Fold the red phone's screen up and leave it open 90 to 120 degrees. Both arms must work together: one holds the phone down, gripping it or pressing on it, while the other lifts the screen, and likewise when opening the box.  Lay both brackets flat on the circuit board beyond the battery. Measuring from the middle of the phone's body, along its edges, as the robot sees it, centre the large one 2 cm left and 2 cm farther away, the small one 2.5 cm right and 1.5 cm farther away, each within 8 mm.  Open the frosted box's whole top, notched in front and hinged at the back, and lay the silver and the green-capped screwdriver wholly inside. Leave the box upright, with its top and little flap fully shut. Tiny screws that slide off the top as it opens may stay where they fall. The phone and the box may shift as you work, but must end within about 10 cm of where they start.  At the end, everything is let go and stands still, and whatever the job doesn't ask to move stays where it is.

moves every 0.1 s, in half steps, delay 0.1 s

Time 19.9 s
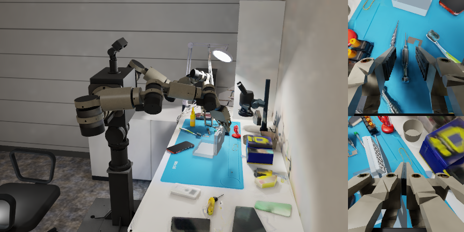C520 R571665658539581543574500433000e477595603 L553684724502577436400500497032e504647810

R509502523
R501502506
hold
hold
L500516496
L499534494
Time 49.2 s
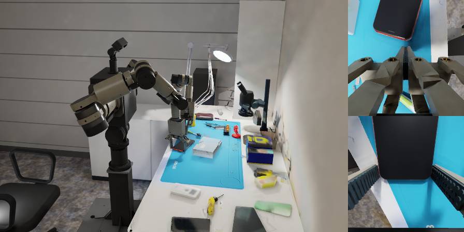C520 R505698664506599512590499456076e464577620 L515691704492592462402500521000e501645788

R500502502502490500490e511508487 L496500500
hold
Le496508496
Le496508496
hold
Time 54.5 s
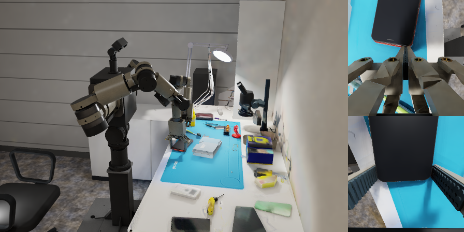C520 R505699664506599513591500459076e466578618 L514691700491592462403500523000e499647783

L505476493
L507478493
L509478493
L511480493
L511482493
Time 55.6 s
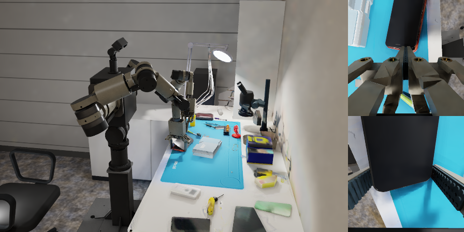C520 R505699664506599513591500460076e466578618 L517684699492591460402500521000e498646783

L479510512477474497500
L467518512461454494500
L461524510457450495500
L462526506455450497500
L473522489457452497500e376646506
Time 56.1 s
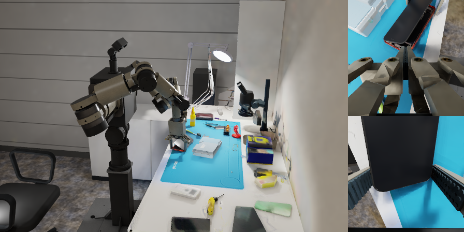C520 R505699664506599513591500460076e466578618 L510687701519572434402507480000e486672794

L479524472458452499500e304648444
L492516461466464498500
L497518460480478500500
R500500500500500500514 L510514463490488501500
L516512462
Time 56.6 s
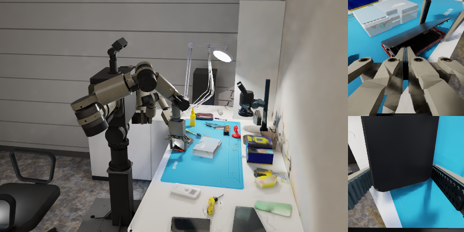C520 R505699664506599513591500460076e466578618 L510691691542553426413500451000e455696787

L515506472
L508506485
L505506493
L502504498
hold
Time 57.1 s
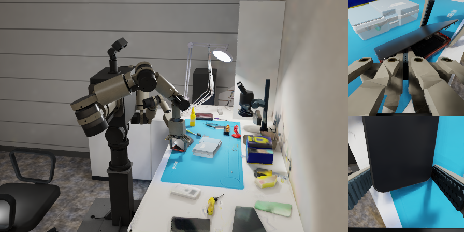C520 R505698664506599513591500459076e466578618 L512692687542553426413500451000e454695784

hold
hold
hold
hold
L500502500
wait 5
L500504502
hold
hold
hold
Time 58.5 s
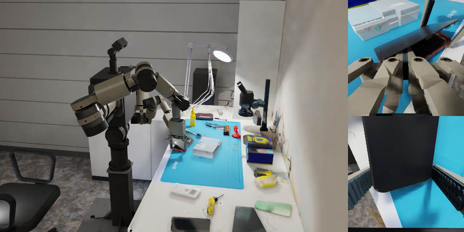C520 R505698664506599513591500460076e465577617 L512692687542552426413500451000e454695784

hold
R495490489
R491482477
R488476469
R484472468504500498500
R486480479515500494460
R485490490523500491460
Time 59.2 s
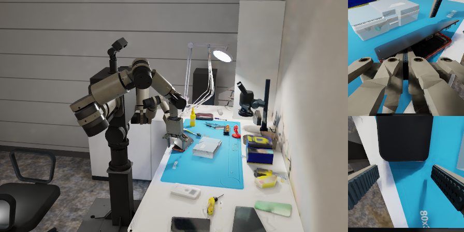C520 R502693657507598516592500460072e462573609 L512692687542552426413500451000e454695784

R485494496529502489460
R486496502531502486460
R486498500531502486467
R484500502533500488481
R491500509525500491500
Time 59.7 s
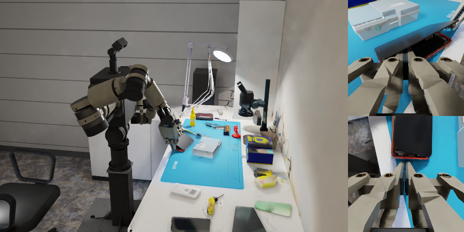C520 R498692657520587546592499460000e462576583 L512692687542552426413500451000e454695784

R498500516517502494500
R506494521510500497500
R513488523
R519470512
R524456499
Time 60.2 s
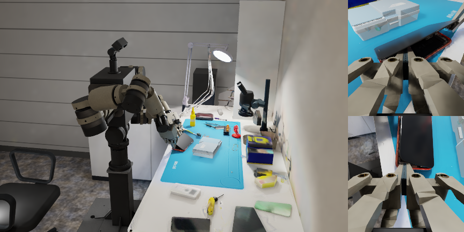C520 R500689662523582552592500460000e463582574 L513692687542552426413500451000e454695784

R536458494
R543466491
R547478487
R551486484
R541494485
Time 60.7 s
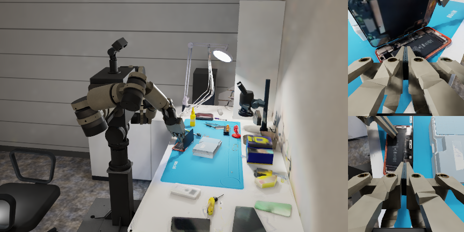C520 R510681659523582552592500460000e461580573 L513692687542552426413500451000e454695784

R529500489
R515500494
R504500498
hold
hold
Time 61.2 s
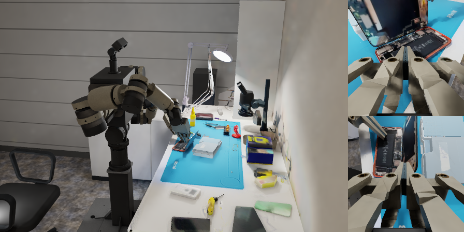C520 R515681657523582552592500460000e462581571 L513692687542552426413500451000e454695784

hold
R493500491 L496492504
R486498483 L495484509
R481488458500500500540 L491464523502498502500
R478480434500500500540 L486448540
R485468419500502500540 L518464538507484509535
R490456413500502500540 L552488534514468517535
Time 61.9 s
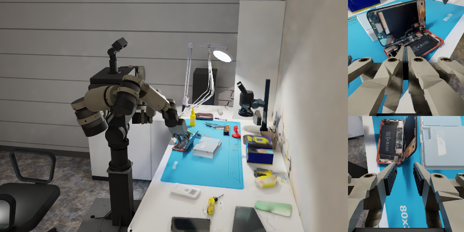C520 R511677646523582552592500460034e455580563 L511685694543556429415499448003e457692781

R492454412500500500534 L566496531516462520528
R494454410500502500522 L572500530517460522509e564438463
R496462430500502498508 L576504530519460522500e583432483
R498472448 L580502533518460520500
R499486472 L576502534519460522500
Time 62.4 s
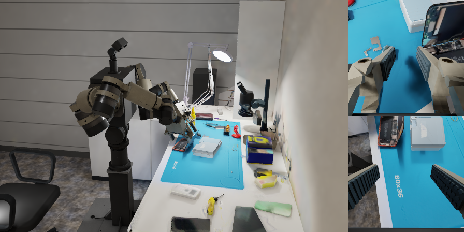C520 R508666623523582552592500460075e439578551 L532687704550578462444495417034e474674770

R501496494 L576502534521460522500e587396500
L566494529516468514500
L549496523511476511500
L523500509505488507500
L506496503
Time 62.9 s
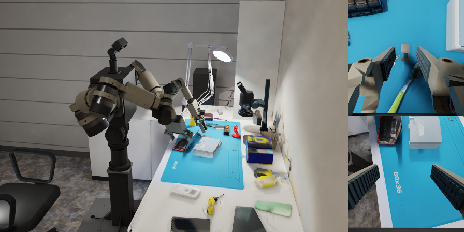C520 R508665622523582552592500460075e437578550 L546688710544589485467500405034e488655769

hold
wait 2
Le520488518
Le538472536
L505498506e536468536
hold
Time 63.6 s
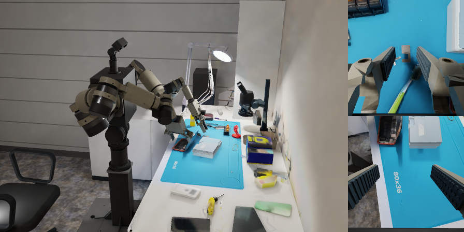C520 R508665622523582552592500460075e437578550 L546688710543589484467500406034e492652772

L505500506
hold
hold
hold
hold
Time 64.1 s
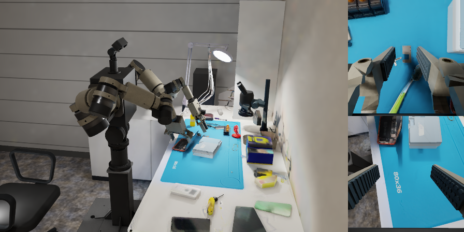C520 R508665622523582552592500460075e437578550 L546687711544589485467500406034e494650774

hold
hold
hold
L506512497
L511522495
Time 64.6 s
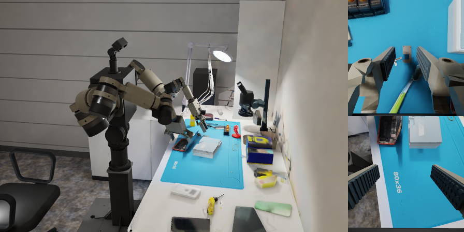C520 R508665622523582552592500460075e437578550 L547688710544589485467500406034e494650775

L514526496
L514528496500502498500
L510522497
L506514499
L504508500
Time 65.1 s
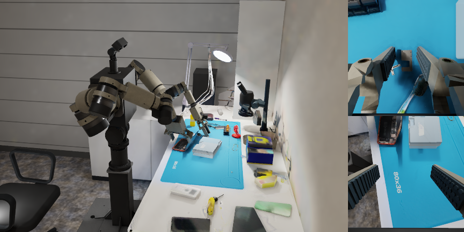C520 R508665622523582552592500460075e437578550 L550694709545588484467500406034e494652776

L502506500
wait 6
L500502500
hold
hold
L500502500
hold
L500502500
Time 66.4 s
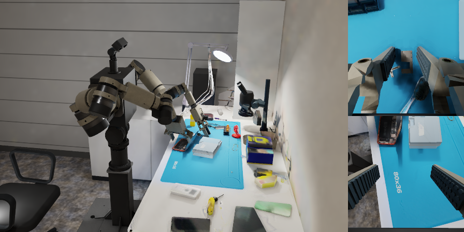C520 R508665622523582552592500460075e437578550 L551695709545588484467500406034e494652776

L500504500
hold
L500500500
hold
L500498500
L498498500
hold
L500500500500500500466
L500500500500500500466
L500500498500500500477
L500502500500500500483
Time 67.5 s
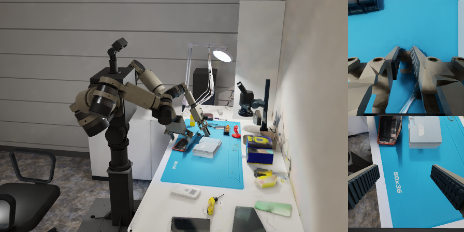C520 R508665622523582552592500460075e437578550 L550695709545588484466500406018e494652775

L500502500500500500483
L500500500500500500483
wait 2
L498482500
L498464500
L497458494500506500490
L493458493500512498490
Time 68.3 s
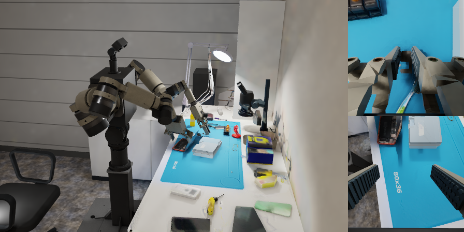C520 R508665622523582552592500460075e437578550 L550690709544588484466500406018e494650775

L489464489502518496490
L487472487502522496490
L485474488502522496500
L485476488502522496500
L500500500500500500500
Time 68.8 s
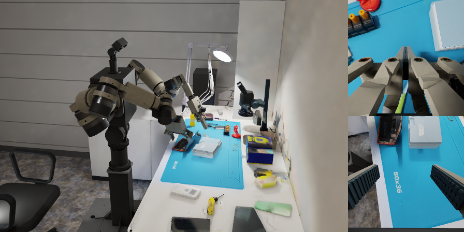C520 R508665622523582552592500460075e437578550 L546681705543587476447503415000e496646776

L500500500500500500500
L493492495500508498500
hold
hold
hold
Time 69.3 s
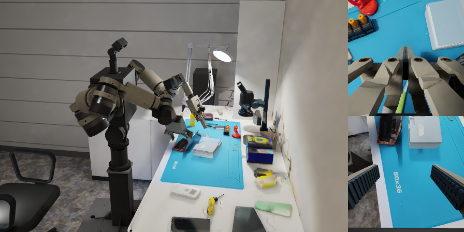C520 R508665622523582552592500460075e437578550 L546681705544587476447503416000e497647778

L501506506500512502535
L501512512502526504535
L504514520503536506528
L505516524503540506510
L507518525502540504500
L505518524501542506500
